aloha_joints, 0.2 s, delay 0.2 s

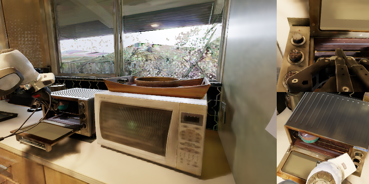R joints 8 -44 7 -164 10 156 -3, 427 102 209, 54 12 -83, -17 99 4, 0. Camera 35 -614 439, 86 47 -19, 48 -88 0
[0.134, -0.766, 0.123, -2.871, 0.178, 2.719, -0.054, 0.00]

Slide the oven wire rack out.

[0.124, -0.791, 0.282, -2.995, 0.191, 3.011, 0.076, 0.00]
